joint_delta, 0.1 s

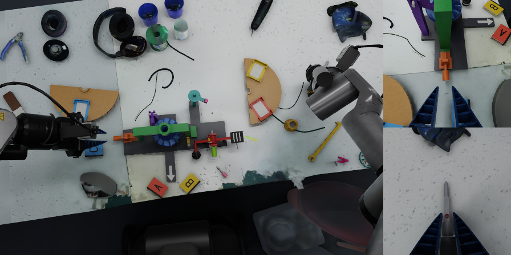R joints -48 -56 64 -50 -44 37 -18, 499 -510 33, 44 -36 -82, -62 -78 1, 19. L joints -43 55 -55 -65 -64 -60 7, 375 201 60, -2 -63 -78, -100 3 0, 22. Camera 241 -57 859, 17 -2 -99, -11 -99 0

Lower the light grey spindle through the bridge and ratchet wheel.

R495515501531490487483499 L500500500500500500500499
